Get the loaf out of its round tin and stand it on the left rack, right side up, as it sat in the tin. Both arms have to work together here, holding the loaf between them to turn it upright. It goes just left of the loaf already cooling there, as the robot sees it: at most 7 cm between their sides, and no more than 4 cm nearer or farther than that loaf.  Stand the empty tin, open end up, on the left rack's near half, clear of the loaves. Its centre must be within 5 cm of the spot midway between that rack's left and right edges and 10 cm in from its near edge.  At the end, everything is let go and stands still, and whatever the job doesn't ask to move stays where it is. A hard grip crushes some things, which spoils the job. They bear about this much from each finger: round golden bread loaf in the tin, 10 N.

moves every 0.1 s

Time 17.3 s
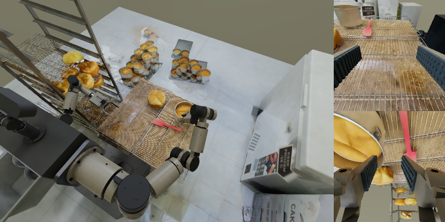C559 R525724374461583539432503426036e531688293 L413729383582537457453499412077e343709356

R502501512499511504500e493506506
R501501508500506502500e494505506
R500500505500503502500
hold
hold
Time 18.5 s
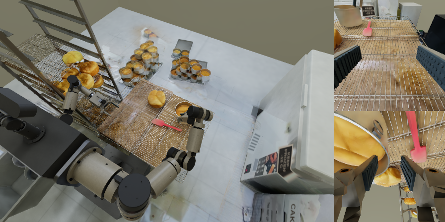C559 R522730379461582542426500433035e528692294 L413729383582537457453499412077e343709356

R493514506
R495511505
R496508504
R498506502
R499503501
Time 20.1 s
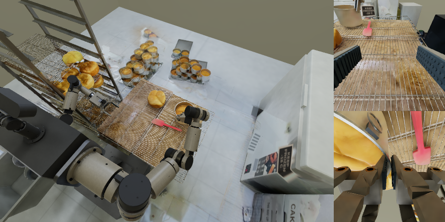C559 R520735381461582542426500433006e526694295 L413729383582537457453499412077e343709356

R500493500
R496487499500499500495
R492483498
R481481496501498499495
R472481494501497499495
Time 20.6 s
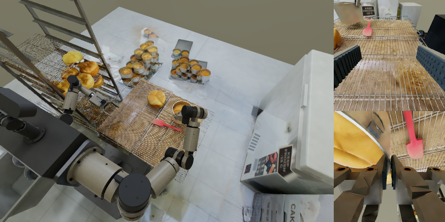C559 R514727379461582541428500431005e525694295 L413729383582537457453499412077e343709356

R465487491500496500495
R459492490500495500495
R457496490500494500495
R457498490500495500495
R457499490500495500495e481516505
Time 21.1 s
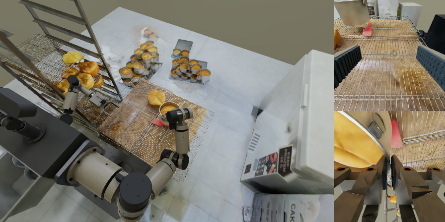C559 R492724373457582537434500425005e520700296 L413729383582537457453499412077e343709356

R457501489500495500495e479516506
R456500490501495501495
R456500490501495500495
R456501489500495500495
R456501489500494500495
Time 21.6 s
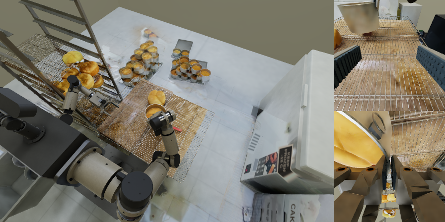C559 R468724367454582533441500419005e510706298 L413729383582537457453499412077e343709356

R456501490500494500495
R456501490500495500495
R457501489500495500496
R457502489500495500496
R459504490501495500496
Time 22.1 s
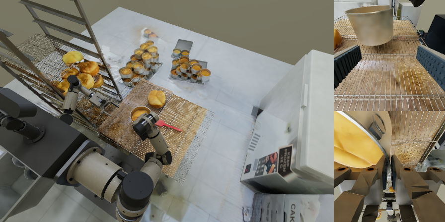C559 R444725361451582529449500414005e499710301 L413729383582537457453499412077e343709356

R462506491501495500496
R470508493500497500496
R476510494500497500496e482509497
R485510496e487508495
R493508498
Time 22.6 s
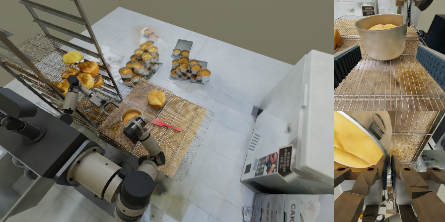C559 R432730358450582527454500411005e491713300 L413729383582537457453499412077e343709356

R498508500
R500507500
R500506500
R500505500
R500502500
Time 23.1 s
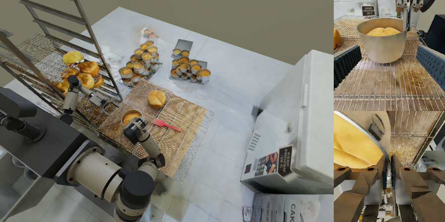C559 R431733357450582527454500411005e491715298 L413729383582537457453499412077e343709356

hold
hold
hold
R500500500500500500526
R500500500500500500526
R500500500500500500520
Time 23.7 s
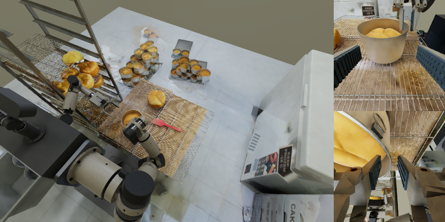C559 R431733357450582526454500411027e491715298 L413729383582537457453499412077e343709356

hold
hold
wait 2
R504493498 L502502500
R507486496 L504503499
R508483496 L506505499499500499500
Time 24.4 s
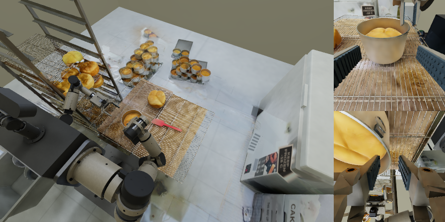C559 R433730356450582526454500411029e492714299 L414729383582537456453499411077e342710356

R509481496 L507507499e487513502
R517478495502500503506 L508509499500500499500e484516502
R525475494503500506506 L508512498500500499500
R535488497506500511522 L508509498499500498500
R544499499509500516519 L509509499
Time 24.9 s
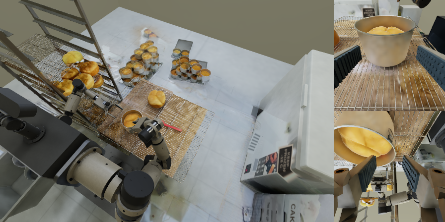C559 R447720354439572532455501411045e500715294 L419734382583534456454499411077e338714357

R541514504510501520527 L509509499e488511504
R535525509511502522518 L509509498500500499500e485513504
R522532512509502520517 L507511498500500499500
R509534516508501517508 L507508499499500498500
R500529515506500513505 L506506499
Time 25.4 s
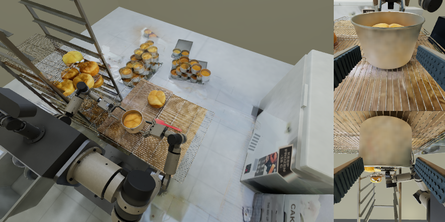C559 R459734361419540543454501411073e499726274 L424739382584531456454500411077e334717358

R496524513504500509500 L505506499e492506504
R496516509502500506500 L504504500e490508505
R497509505501500504500 L502504500
R498505503
R499501501
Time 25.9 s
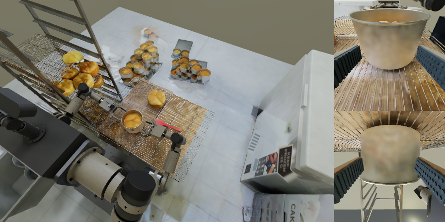C559 R457740365416531544454500411073e496727274 L425740381584531456454500411077e332719360

hold
hold
R497501501 L502500498
R494502502 L504501497
R494501502 L504501497
R495500502 L504500497e494505501
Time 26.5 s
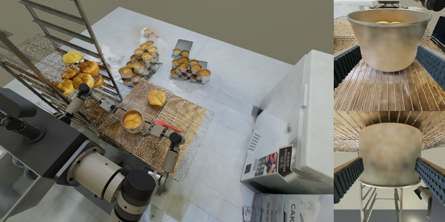C559 R455741366416531544454500411073e495727275 L427740380584531456454500411077e332719359

R496500501 L503500498e492506502
R498500501 L501502499
R499500500500500500495 L501501499500500500495
R500500500500500500495 L500500500500500500495
R500500500500500500491 L499500500500500500491
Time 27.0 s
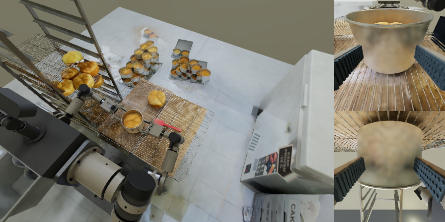C559 R454741366416531544454500411069e494727275 L427740380584531456454500411072e330720360

R500500500500500500491 L500500500500500500491
R500500500500500500491 L500500500500500500491
R500500500500500500492 L500500499500500500491
R500500500500500500495 L500500499500500500495
R500500500500500500495 L500500499499500500495
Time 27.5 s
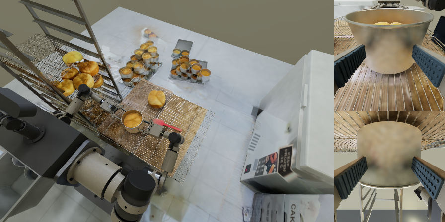C559 R454741366416531544454500411066e494727275 L427740380584531456454500411068e330720360

R500500500500500500505 L500500499499500500495
L500500500500500500505
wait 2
R500494500494500505500 L500494500493500502500
R500488501489500509500 L500488500486500504500
R501491502493500506500 L500490501490500503500
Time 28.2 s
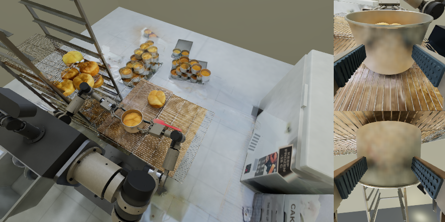C559 R454738366413529541455488412065e496726277 L427738380583529453455487412067e331718363

R501492501492501507500 L501492501490499503500
R500490501487501511500 L501490500485499504500e498499511
R500491501486501512500 L501490500483499505500e498499513
R500492502487501511500 L500493501484499506500
R500491502486501511500 L501491501483499505500
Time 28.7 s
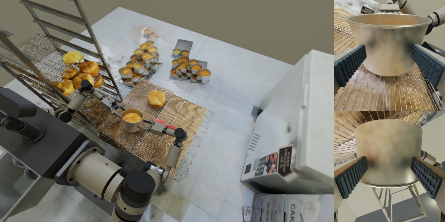C559 R455734366409521536458458419065e498724281 L428733381582521447459458419066e332717367

R500489502486502511500 L501489501483499505500
R500491501486502511500 L501491500483498505500
R501495501486502511500 L501494500483498505500
R501498501486503511500 L500497500483498506500
R500499501486503511500 L500499501484498506500e495503504
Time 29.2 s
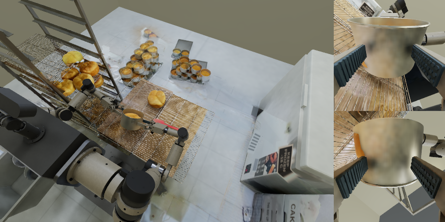C559 R455730367407512536467430436064e498723283 L428730381583512445468430437066e333715369

R500500501486502511500 L501500500484498506500e494504503
R500501501485502511500 L500501500484497506500
R500500501485503510500 L500500500484497506500
R500500501486503510500 L500500500484497506500
R500501501486503510500 L501500500483497507500
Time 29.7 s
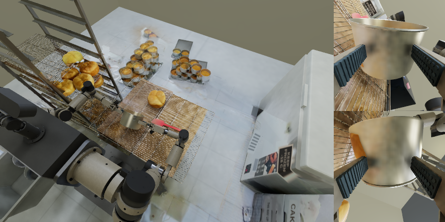C559 R455731367408504538480410461064e497724282 L428730382585504447480410461066e332717368

R500501500485504509500 L501501500484497507500
R499501500485504509500 L500500500485497507500
R499501500485503509500 L500500499484497507500
R500501500485503509500 L500500499484497507500
R500501500485503509500 L500500499484496508500
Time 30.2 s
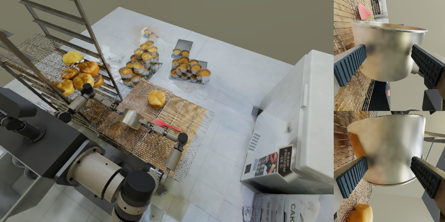C559 R455731368410501544495401491064e495727277 L428731382588501452495401490066e332717364

R499501500485503509500 L501501500484496508500e494506490
R499501500485504508500 L500501499485497508500e493507492
R500501499485504508500 L499502499485497508500
R500501499485503508500 L500501499485496508500
R500501499484503508500 L500500499485497509500
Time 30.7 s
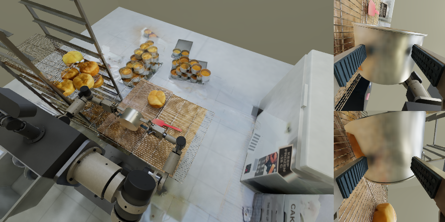C559 R455732368413501550510403521064e493729273 L428731382591501458511403520066e330719358

R500501499484504508500 L499500499485497509500
R499501499485503507500 L499500500485497509500
R499501499484503507500 L500501500485497509500e494505492
R500501500484503507500 L500501500486497510500e493506493
R500501500484503507500e505500492 L499502500486497510500
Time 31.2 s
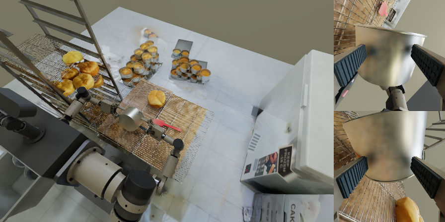C559 R455732368417506555525416549064e492730269 L428732382593507463525416548066e330720354

R503502505484503506500e508498498 L503501505485497510500
R505503509484502506500 L505502509485497510505
R506503511484502506505 L506502511486497510500e499500511
R506504510484502506500 L506503511486498510500e498501514
R505499508483502506500 L504499509486498511500
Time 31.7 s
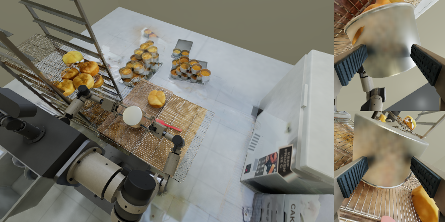C559 R458734373418515555537440571063e497728271 L431734387592515465537440571064e331719357

R504493507484502505500 L504492508487498511500
R503489506487501504500 L503489506490499508500
R502487504490501503500 L502487504492499506500e500499509
R502487504492501503500 L502486504492499506500e499500510
R502489503493501503500 L502489504494500505500
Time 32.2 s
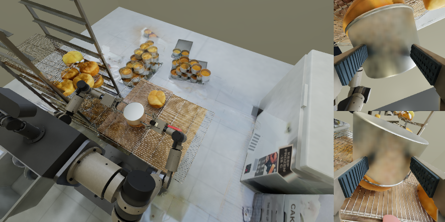C559 R460728375418521553543460581062e501725275 L432728390591521463542460582064e333717362

R501488501495500501500 L501488502496500503500
R500487500497500501500 L500486500
R500486501498500501500 L500486500498500501500e497502505
R500486500497500501500 L500486500498500502505e496502507
R500486500 L500487501498499502500
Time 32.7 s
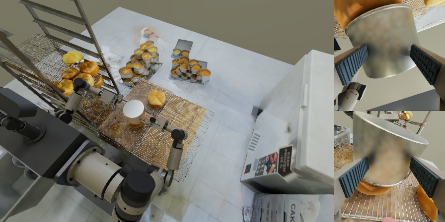C559 R460721376418523552544466583062e503723278 L432721390590523463543466584063e334717365

R500486500498500500500 L501486500498500502500
R499486500497500501500 L500486500498500502500
R499489500 L500488500e496502507
R500494500 L500494500e494503506
hold
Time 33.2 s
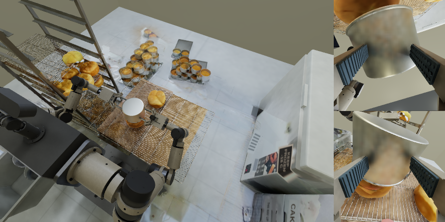C559 R460716376418524552544469584062e505722279 L432715390590524463543469584062e333716366

hold
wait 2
R498497497504499499500 L500497496502501497500
R497495493509499498500 L499494493506501494500
R497493489514498497500 L498492489510502490500
R496491486518497497500 L497491485512503487500e486512490
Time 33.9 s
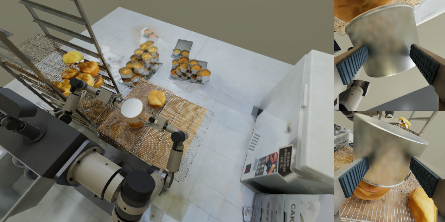C559 R459713372417517553541453578062e503724276 L432712387591517463541454579062e332718363

R495491484520496496500 L497491483514503485500e483513491
R495491483521496495500 L496493483516504485500
R495493483521496495500 L496493482517505485500
R494494483521495494500 L497494482517504486500
R495495483521495493500 L497495482517504487500
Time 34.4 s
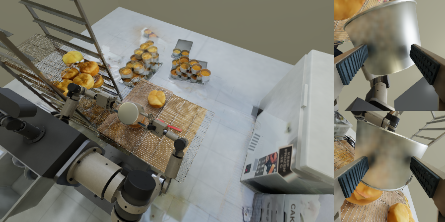C559 R457709363414505551528421555062e499727270 L430708378591505459528421555063e325723359

R495496483521495493500 L498497481517505487500
R495498483521495492500 L498498481518505487500
R496499483520496492500 L498500481518505487500e491505501
R496501481520496491500 L499502479518505488500e491505500
R496503480520496491500 L499505478519504489500
